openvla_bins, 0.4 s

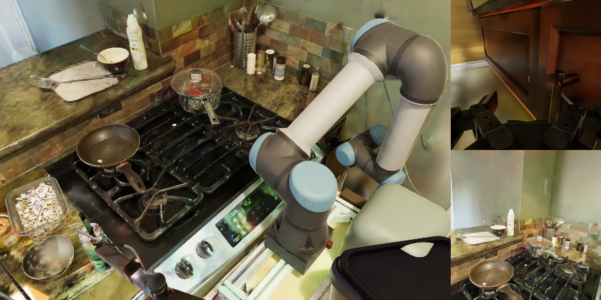R 475 22 1429, -22 27 94, -63 -78 7, 76. Camera 1052, 0 -72 -69

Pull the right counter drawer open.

138 132 118 120 133 122 179
